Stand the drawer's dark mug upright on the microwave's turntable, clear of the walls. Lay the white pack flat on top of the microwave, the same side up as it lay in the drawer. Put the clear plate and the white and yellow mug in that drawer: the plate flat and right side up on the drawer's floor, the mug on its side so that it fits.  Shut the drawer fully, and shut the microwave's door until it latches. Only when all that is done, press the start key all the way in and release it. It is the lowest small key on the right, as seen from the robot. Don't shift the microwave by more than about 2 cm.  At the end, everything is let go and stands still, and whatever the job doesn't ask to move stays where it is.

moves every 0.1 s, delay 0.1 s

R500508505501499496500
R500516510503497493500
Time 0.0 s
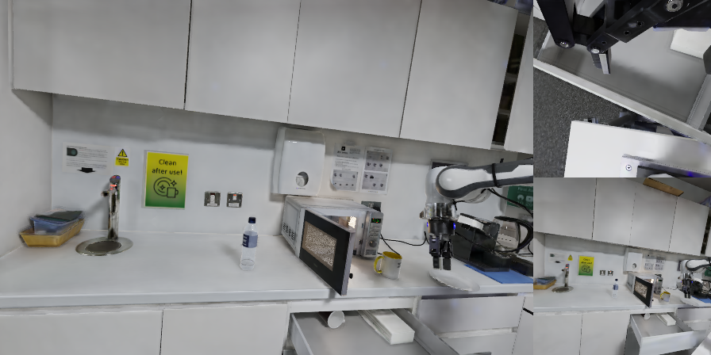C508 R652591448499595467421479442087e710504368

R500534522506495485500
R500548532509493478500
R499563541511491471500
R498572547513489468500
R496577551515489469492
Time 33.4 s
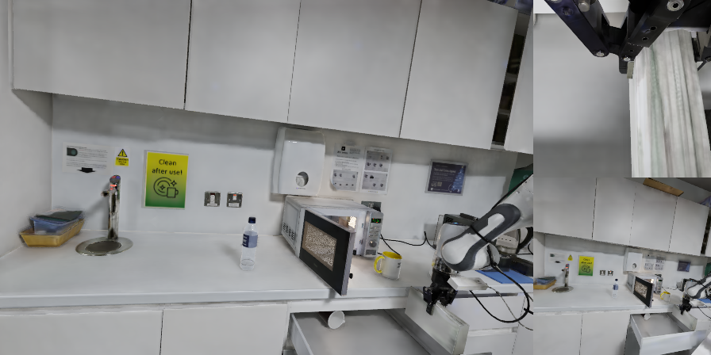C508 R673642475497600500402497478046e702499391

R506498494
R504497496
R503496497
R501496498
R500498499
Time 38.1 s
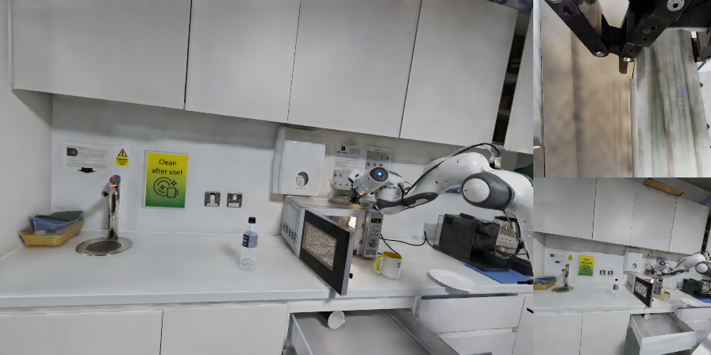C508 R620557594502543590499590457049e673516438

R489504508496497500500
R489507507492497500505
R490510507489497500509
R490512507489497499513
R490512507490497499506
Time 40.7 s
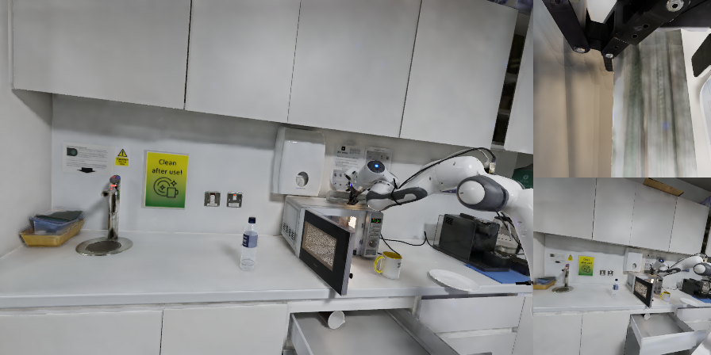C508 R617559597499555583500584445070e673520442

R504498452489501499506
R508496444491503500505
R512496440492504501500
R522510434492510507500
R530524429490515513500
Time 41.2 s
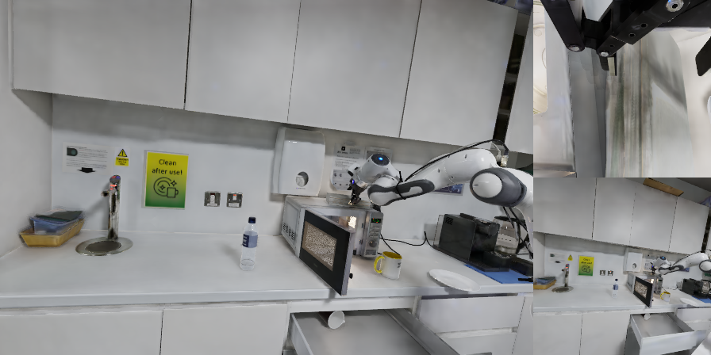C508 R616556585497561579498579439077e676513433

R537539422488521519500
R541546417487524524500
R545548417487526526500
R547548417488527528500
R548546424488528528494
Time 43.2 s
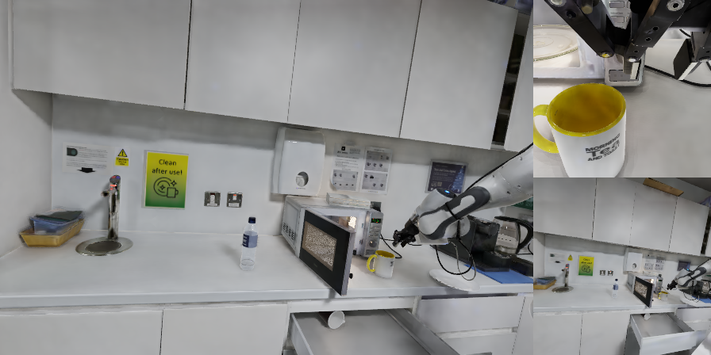C508 R663600536490582556402501481039e692499401

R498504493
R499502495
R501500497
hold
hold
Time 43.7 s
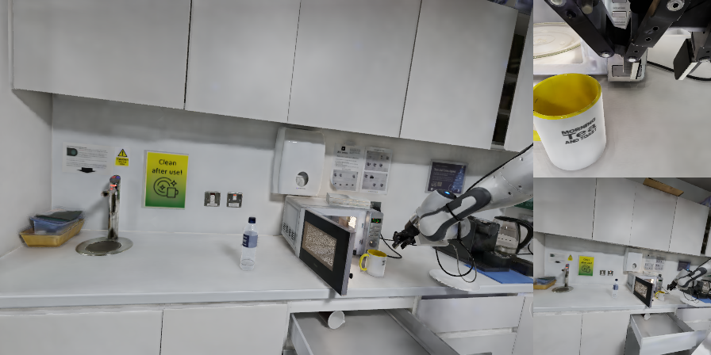C508 R662601534490583555402500482039e693499400

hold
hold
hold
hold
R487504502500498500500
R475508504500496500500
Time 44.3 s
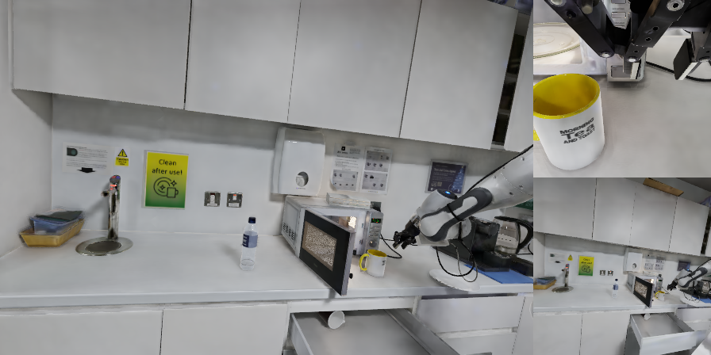C508 R662601534490583555402501482039e693499400

R459515506500493500500
R449521510500492500500
R457527512500494500500
R468531514500496500500
R483532514
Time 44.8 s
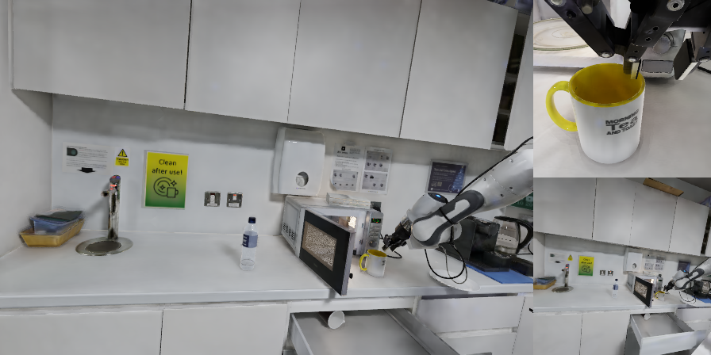C508 R649606533486583554404501473039e690500405

R492531513
R495522512500500500461
R497513511500500500461
R497505511500500500463
R498501510500500500473
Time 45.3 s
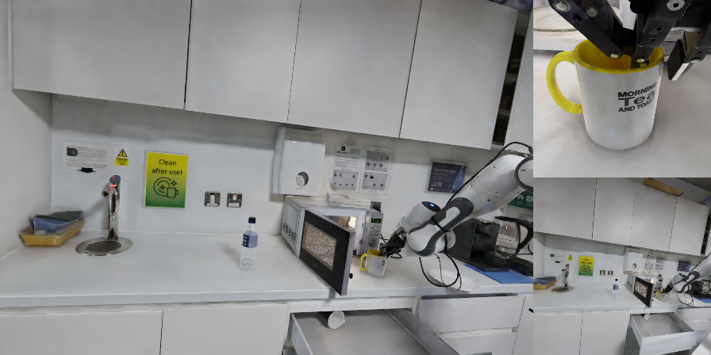C508 R646615534485583554404501472022e686502412

R498501509500500500482
R499503508500500500491
R499491508500500500491
R499480507500500500491
R500471505
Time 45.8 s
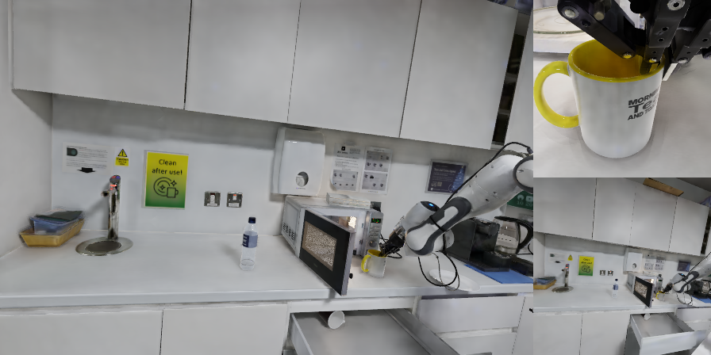C508 R646614535485583554404501472009e686502412

R500464503
R501468500
R501475497
R501483495
R501488495
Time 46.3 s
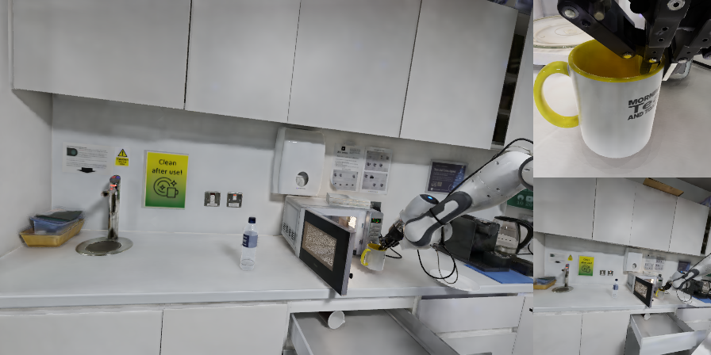C508 R645608537485583554404501472009e687501410

R502490496
R502490496
R502490496
R501492497
R501495497
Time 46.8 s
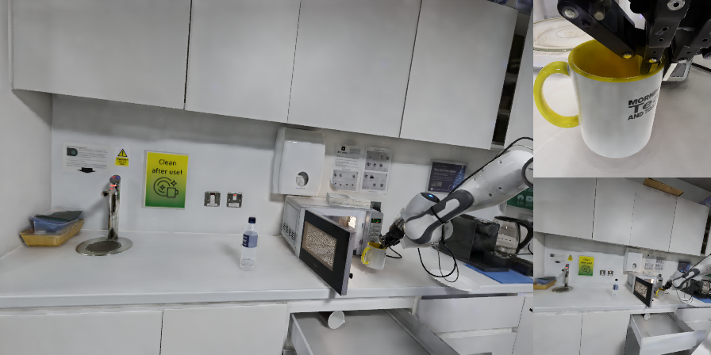C508 R645606537485583554404501472009e687501409

R501499497
R501502498
R501503499
R500503500
hold
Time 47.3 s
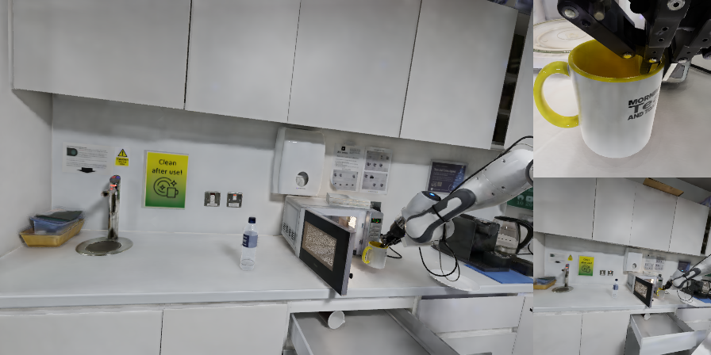C508 R646605536485583554404501472009e688501407

hold
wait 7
R499498492499498497491
R498495482498496494491
R498490462495492487491
R500484444493490481491
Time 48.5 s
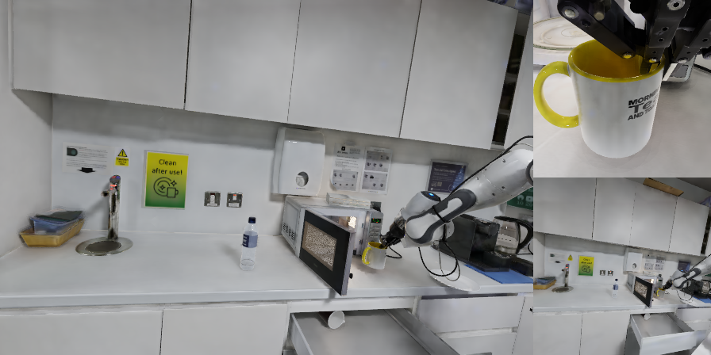C508 R644605534486584553405503469009e688500405

R503480427491487476491
R506477416491485472491
R512489418491484469491
R515501423491483468491
R519519435490482467491
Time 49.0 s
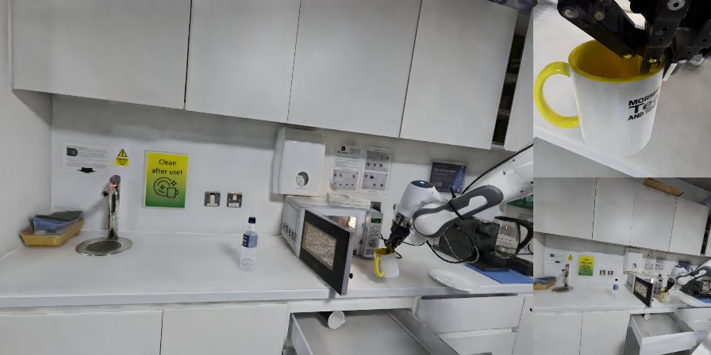C508 R641601510504592540418525449009e692499390

R521532446490481466491
R522542457490481465491
R522548464490481465491
R521554471490482464491
R520558476490482464491
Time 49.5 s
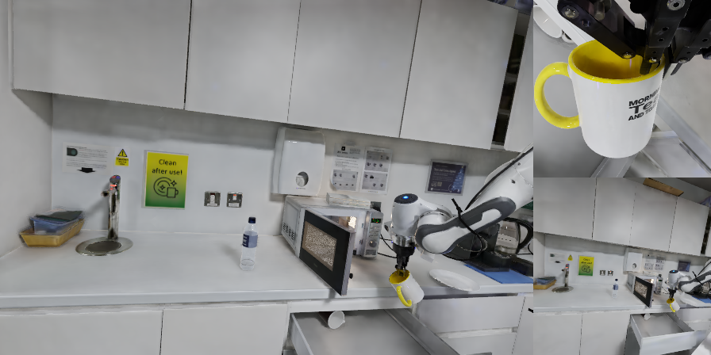C508 R646615489532589532448545427009e690499387

R519562480491482464491
R519564483491482464491
R518565484492482464491
R516565486493483464491
R513562490494484466491
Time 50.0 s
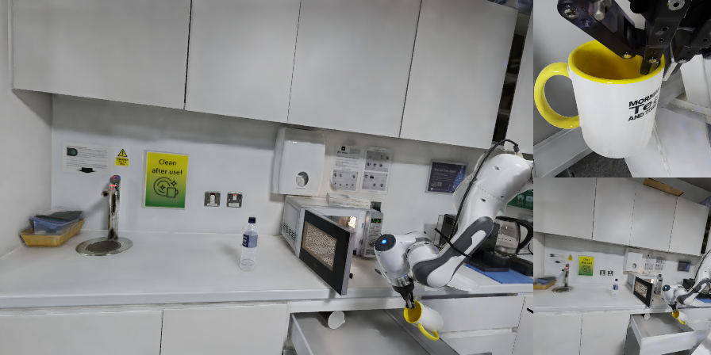C508 R653639477559574531489546412009e677503406

R511560492495484468491
R508551498497487474491
R506542502500490479491
R505534508502493485491
R504529512504495488491
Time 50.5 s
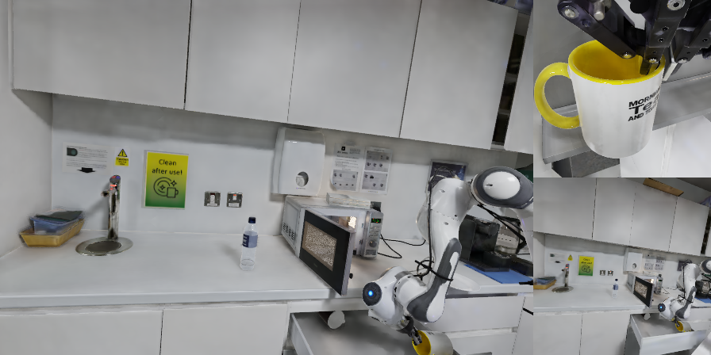C508 R656662469573559535517533407009e660516428

R505523514506497491491
R505520515506497493491
R504511515507498494523
R504503515507498495523
R503501513507498497523
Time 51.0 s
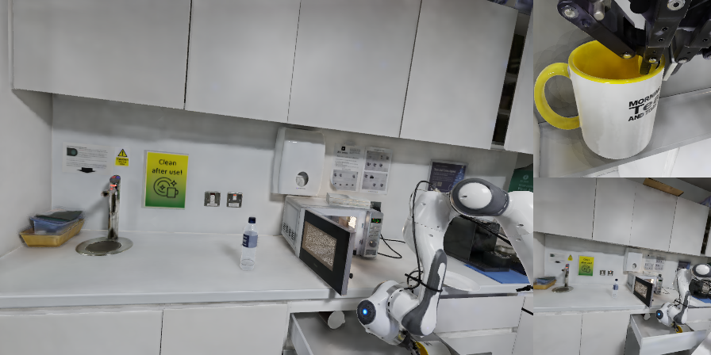C508 R656671469576555535521531407014e653525436

R505498512506498497514
R505497512506497497506
R505497511506497497500
R504498509505498497500
R502499505504499498500
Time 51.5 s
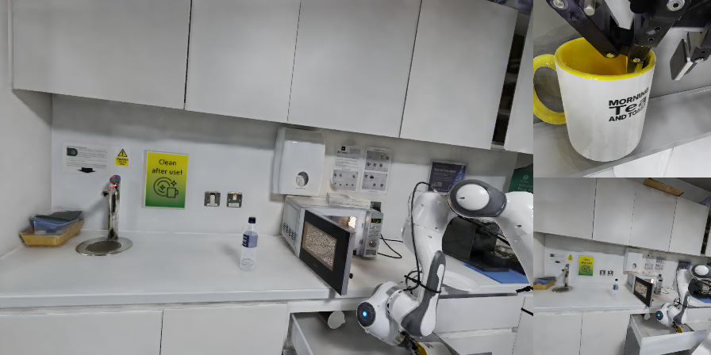C508 R657671471576552538522534408032e652526436

R501500503
hold
hold
hold
hold
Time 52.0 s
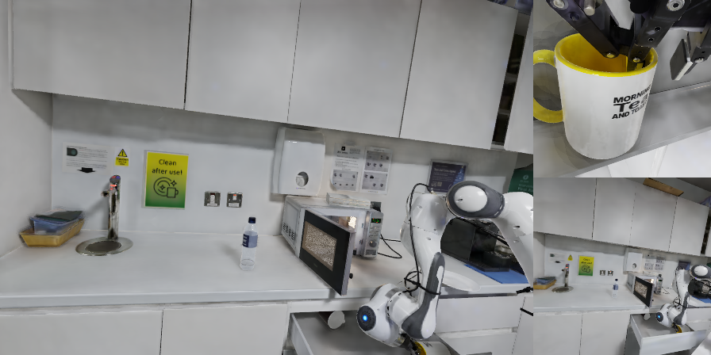C508 R657671472577550540524536410032e651527436

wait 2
R490495495
R481489490
R470484488501501502500
R464479485503502504500
R467481494509505511500
R473483504515507517500
R479487512520509522500
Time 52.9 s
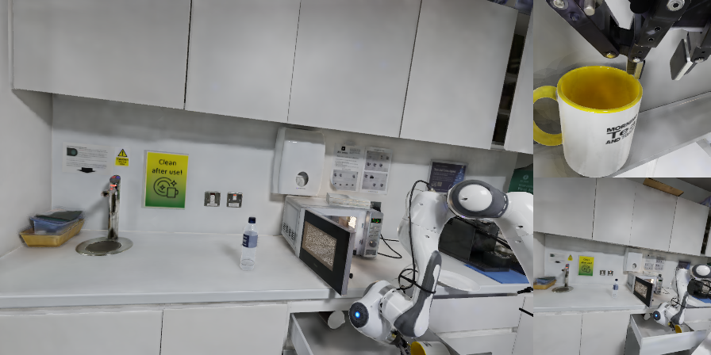C508 R646668472573552544521544413032e650526433

R481491519522510526500
R482494522524509528500
R483494522524508529500
R481494519523508530500
R478494516522507531500
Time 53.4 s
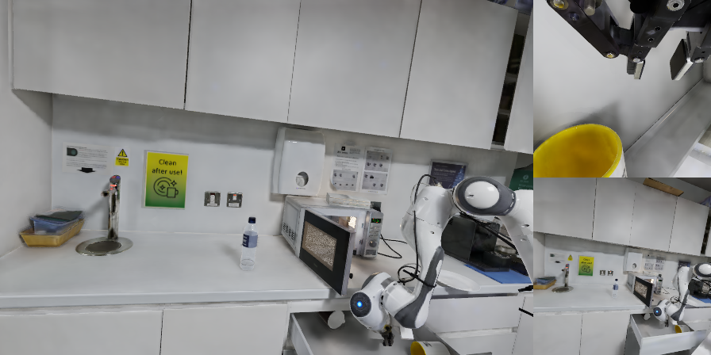C508 R637666482561559553493571430032e652522431

R473493513520506532500
R469493510519506533500
R465492507516505535500
R461492504515504536500
R458492501512502537500
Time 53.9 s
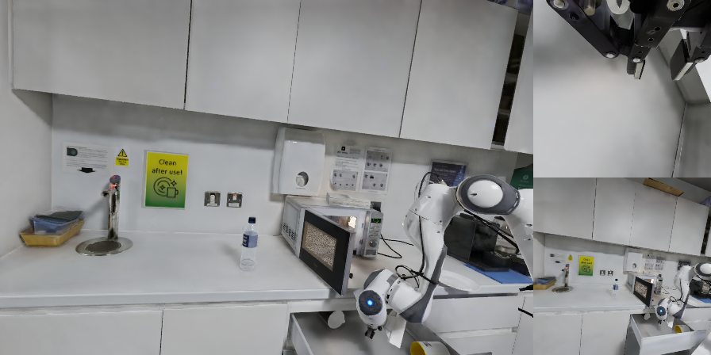C508 R624666490540563567456577453032e653521429

R456492498510501537500
R454493495508500537500
R453493493506499537500
R451493492505498538500
R449494492505497538500
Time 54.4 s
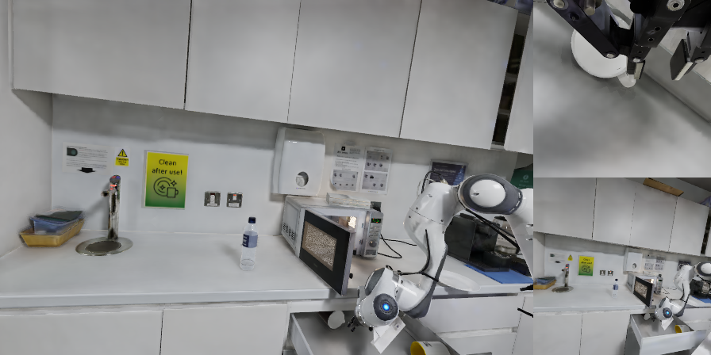C508 R605664492508564577424553464032e653520428

R450495492504497536500
R450498491503497534500
R459500492503499526500
R468502494502499520500
R481503495501500512500
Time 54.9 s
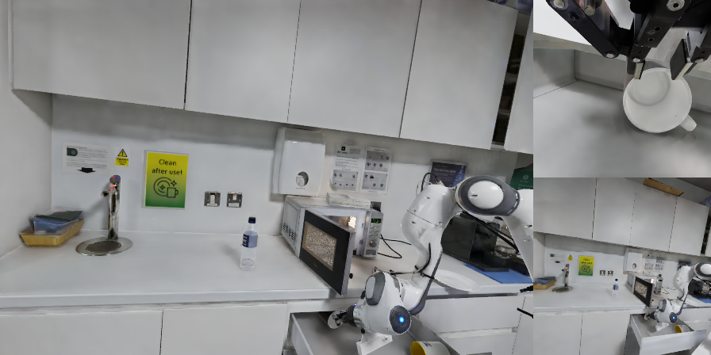C508 R587662491478554581409519463032e651522428

R491503496500500506500
R497502497
R499500497
R500500497
R500500496
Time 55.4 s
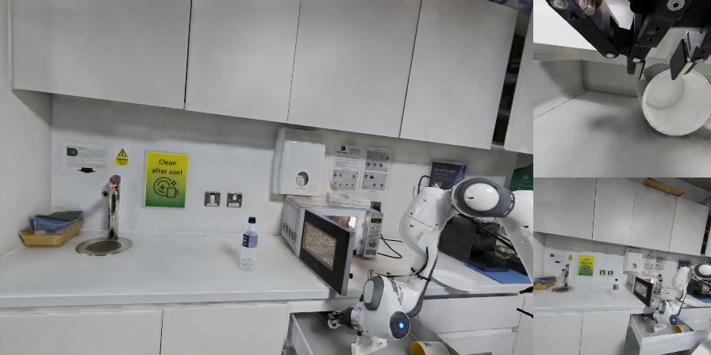C508 R584663490475552582408512464032e649523429

R501500497
R501500498
R502501499
R503501499
R503500499
R503500500
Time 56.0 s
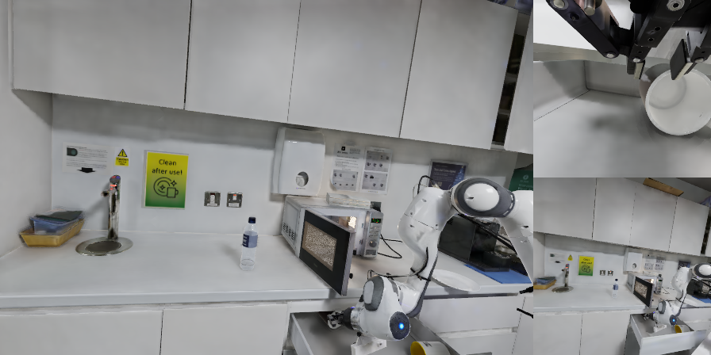C508 R583663490474552581408512463032e649524429

R502499500
R502499500
hold
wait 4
R498509503500502502500
R496520507501504503500
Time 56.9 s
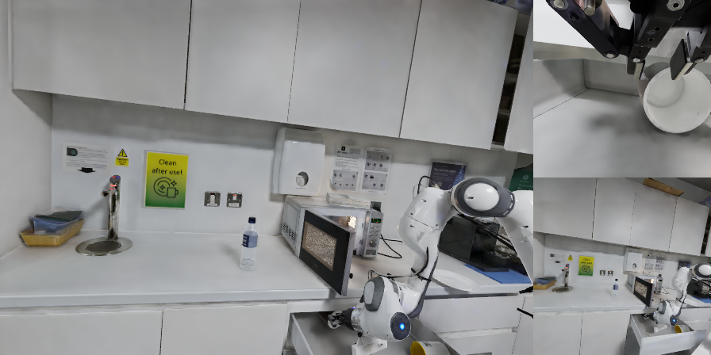C508 R584663490474552582408512463032e649524430

R494526512500505504500
R490532517500504503500
R487530522499503503500e492531529
R486526526e496530531
R488522526
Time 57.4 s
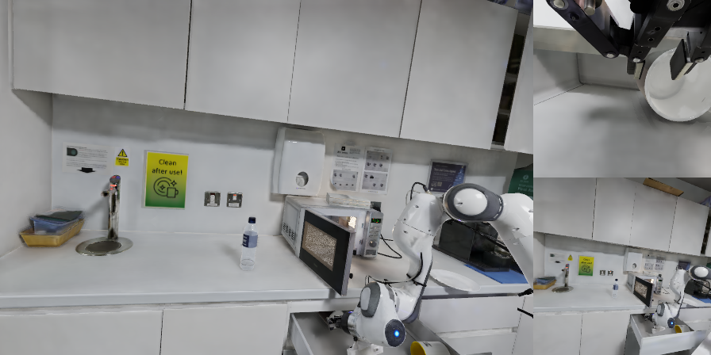C508 R583669493476550583406509467032e647529434

R489519525
R490515517
R490512509e499514513
R491510503499499498493e501511511
R493508502499499498493
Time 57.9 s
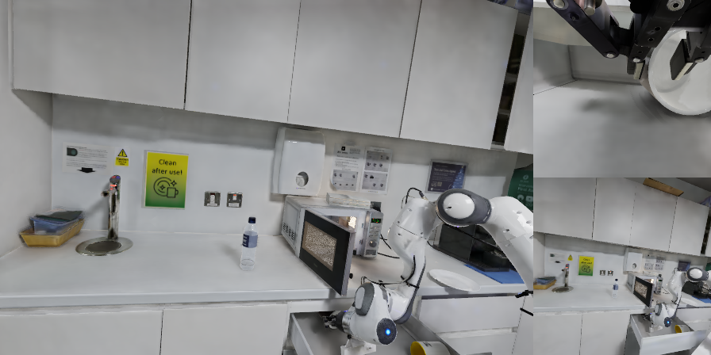C508 R581672500477550583405507469032e647534440

R495507502500499498483
R496506503500499499488
R497506502500500499480e503508509
R498505501500500499487e503506508
R499503501500500500490
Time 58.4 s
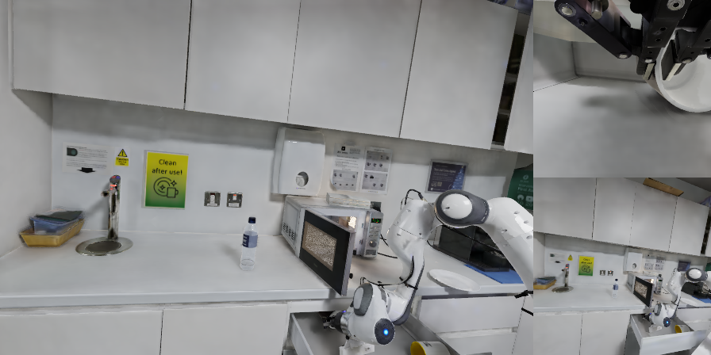C508 R580674500476550583406508468012e648536442

hold
hold
hold
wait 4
R501500499500500500490
hold
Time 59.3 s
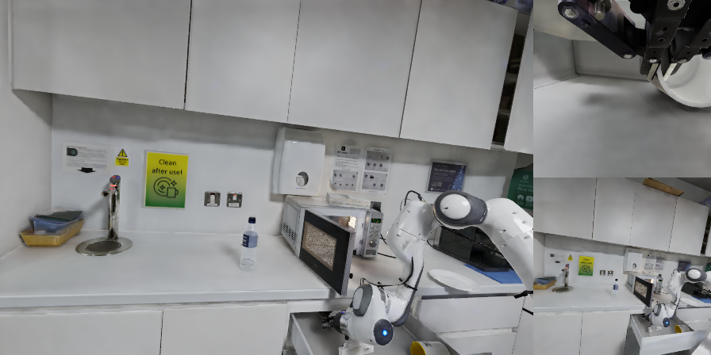C508 R580674501477550583406508468009e649537443

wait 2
R507500497497504499491
R514499494495508498491
R525500487490515497491e513490503
R536502480485520496491e517485501
R543503471481521495491
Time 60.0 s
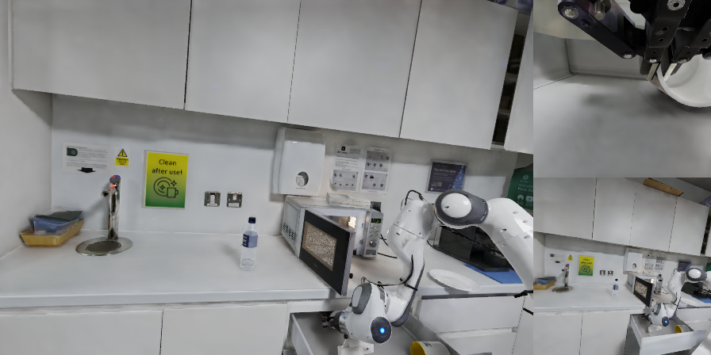C508 R582674500483553583403507475009e650536444

R548506463479521495491
R546507461480518496491
R542507461481516497490
R536508464483513497490
R532510467485511498490
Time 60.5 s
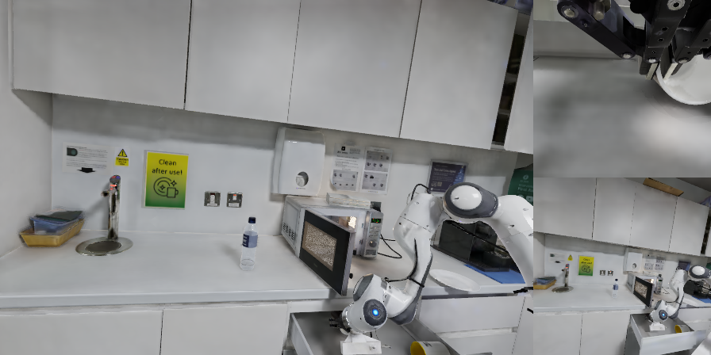C508 R592674491501568573400507495010e655531444

R526510473488508498490
R521510478491506498490
R517509482492504498526
R515509484493503498526
R515509484493503498525
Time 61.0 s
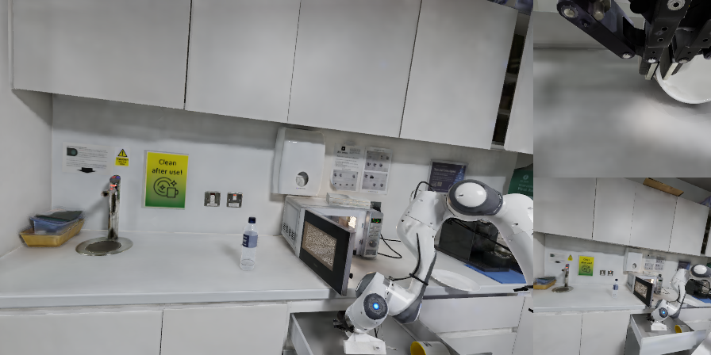C508 R596674487505573568400507500014e657529443

R511504490496503498518
R505499496498502499509
R500497500
R499496501
R498495502
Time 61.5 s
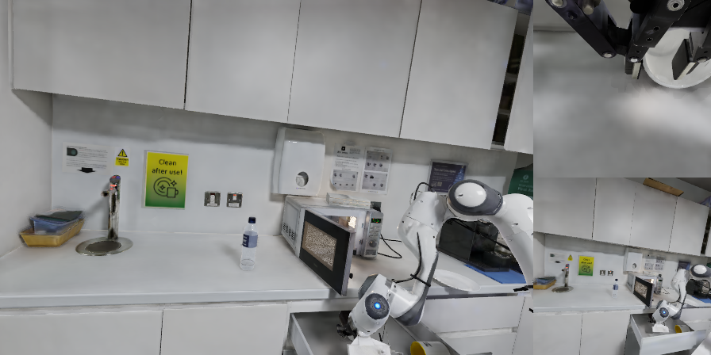C508 R600677483509577563400509503036e658529443

R498495502
R499496502
R499498501
hold
hold
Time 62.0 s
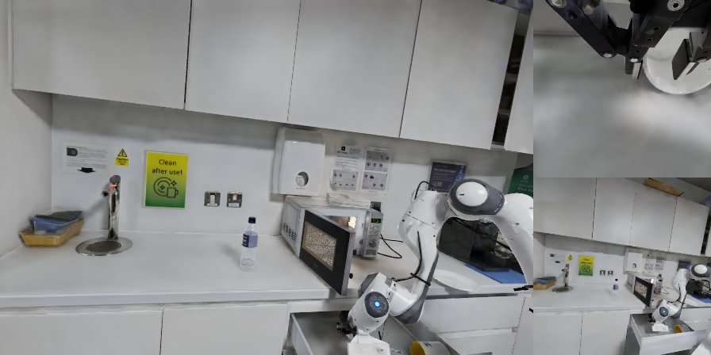C508 R599676484508577564400509503036e658528443

hold
R500496489
R500490479
R503479473494498500500
R506469471489496500500
R512462483485495501511
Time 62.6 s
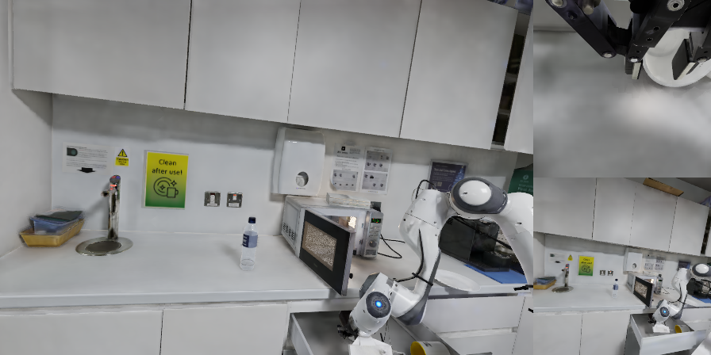C508 R599675478508579561400509501036e659526440

R520460495482496502511
R523468506485499504523
R523478511488501504514
R520489511491503504528
R516496509493503504520
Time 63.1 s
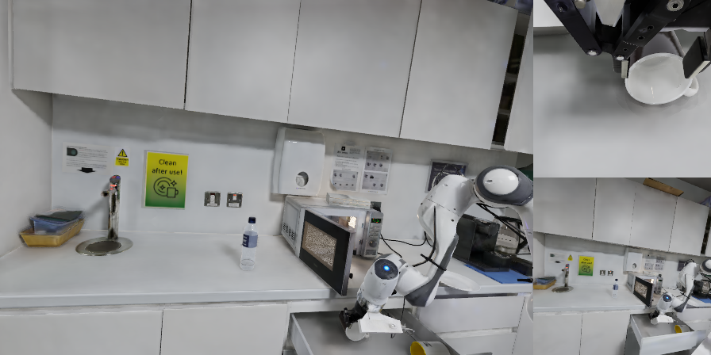C508 R603663478503590545400504498060e669515433

R512500508494503503524
R511501508494504503515
R508501506495503502511
R506501503497501501506
R504501501
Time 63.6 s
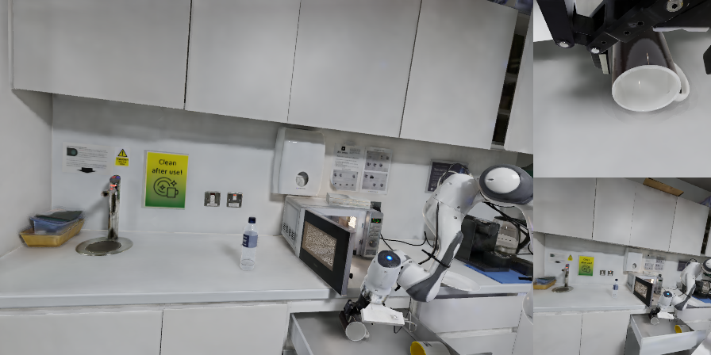C508 R607662481501592538400500502087e673514434

R502501499
R502501499
R503501499
R503501499
R502501499
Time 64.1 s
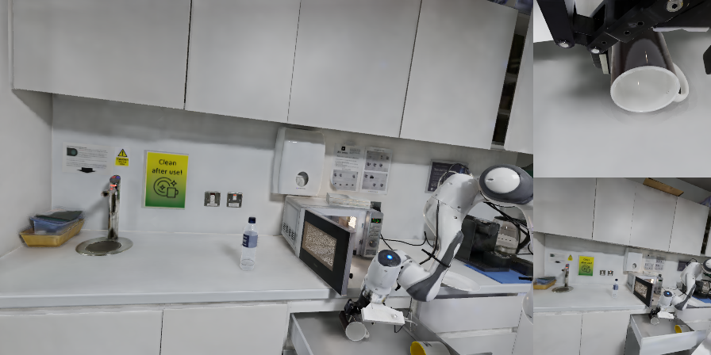C508 R607662481500593538400500502087e674514434

hold
hold
hold
hold
hold
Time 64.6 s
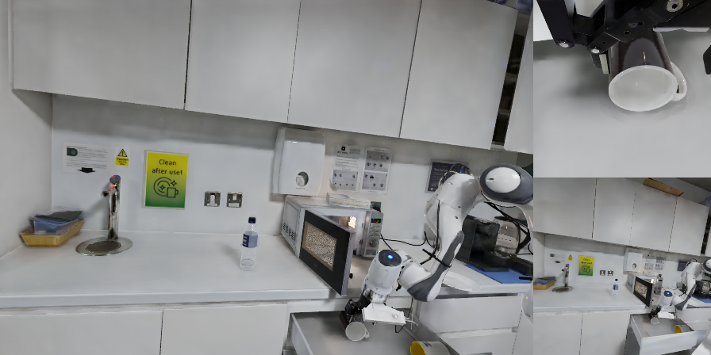C508 R608662481500593537400500502087e675514435

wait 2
R497507512
R494512523502499501500
R492519530
R491526533
R492532528
R492535523
R493534518
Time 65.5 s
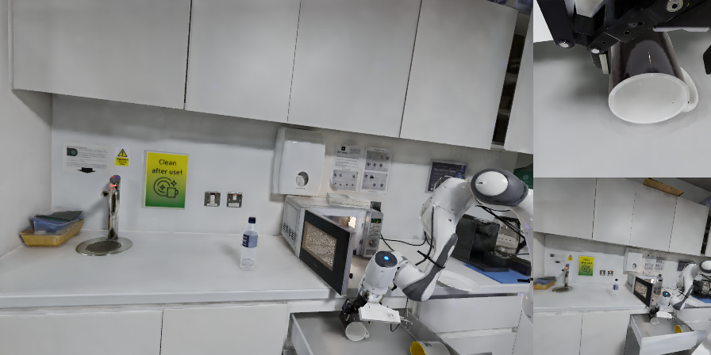C508 R607667488499593537400499501087e674518441

R492531516
R492522513503500500500
R493515511503500500500
R494509509504500500500
R495505509504500500500
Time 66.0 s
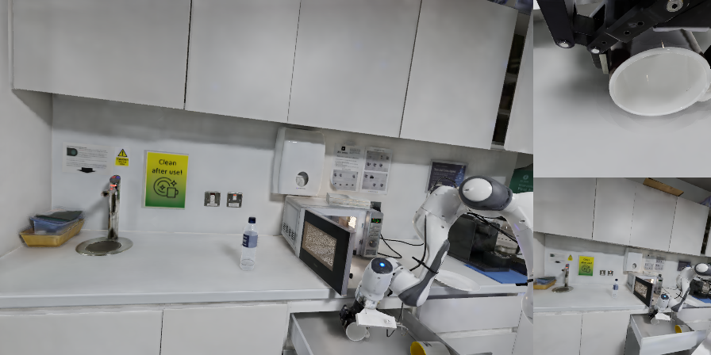C508 R607674491499593536400499500087e674525448

R496504508504500499500
R496504508504500499500
R496504506503500500500
R497503503
R499503502501501500460
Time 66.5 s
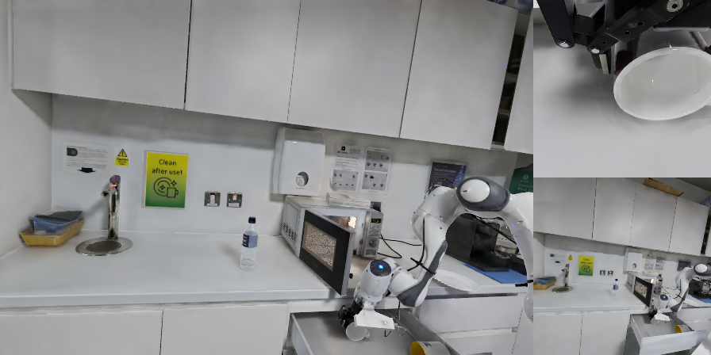C508 R606675493499592539400499500087e672526448

R501502502500501500460
R501500501500500500460
R500500500500500500460
R500500500500500500460
R500500500500500500460
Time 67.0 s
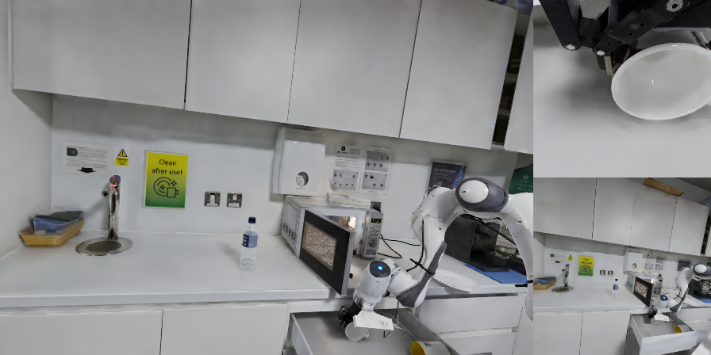C508 R605676493499592539400499500081e672526448

R503499491
R505498482
R509497469
R513496457
R516486451
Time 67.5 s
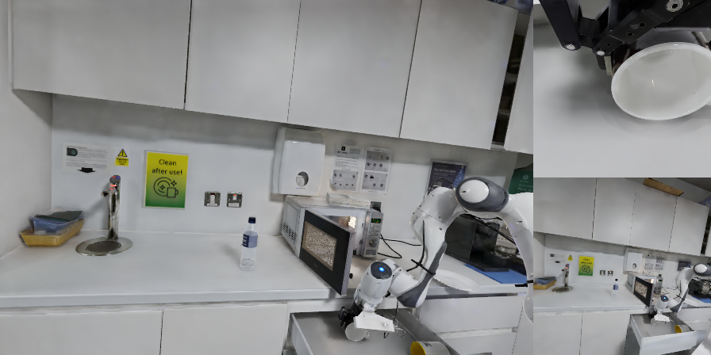C508 R605676491499592540400498500081e671526448

R519475451
R518467461
R517461472
R513464483
R512472490
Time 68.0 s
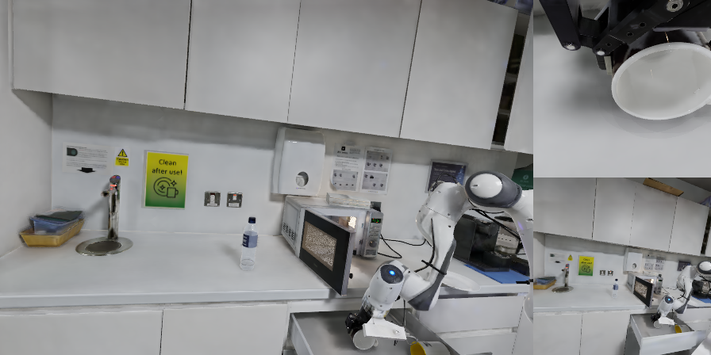C508 R608672478499592539400499500081e671520441

R511480493
R509486494
R508488494
R507489494
R506489496
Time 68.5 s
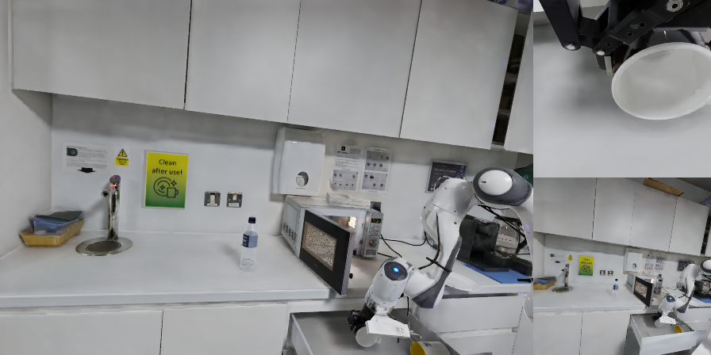C508 R609668477499592540400499501081e672516437

R504491498
R502494499
R500498499
hold
R499502500
